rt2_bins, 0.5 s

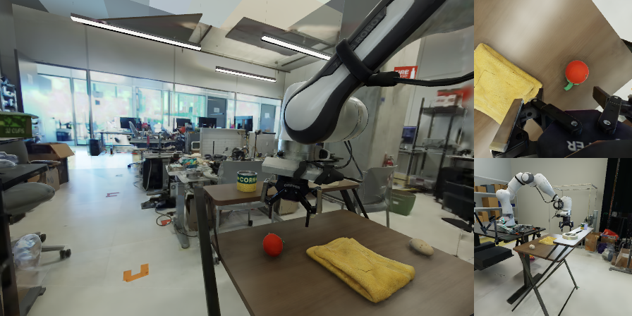R 664 191 91, 1 -1 -100, 70 72 0, 89. Camera 292 517 329, 90 -40 -16, -40 -91 6

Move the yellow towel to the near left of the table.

0 100 78 128 129 128 132 0
